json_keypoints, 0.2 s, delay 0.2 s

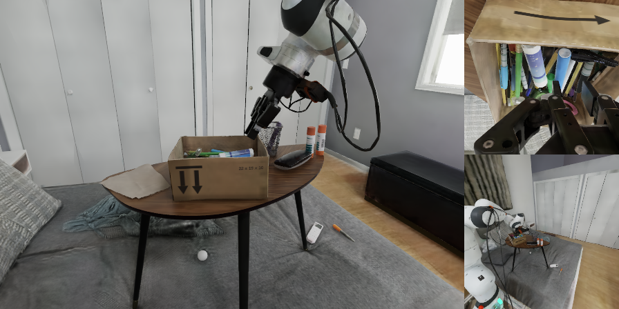R 583 219 140, 20 46 -87, -92 40 0, 29. Camera 44 593 300, 82 -48 -32, -51 -86 -1
{"arm": {"points": [559.3, 163.5, 243.9, 605.8, 208.9, 140.1, 560.9, 228.2, 140.0]}}

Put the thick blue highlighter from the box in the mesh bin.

{"arm": {"points": [569.1, 182.1, 212.4, 614.8, 227.7, 108.5, 570.7, 246.8, 108.6]}}
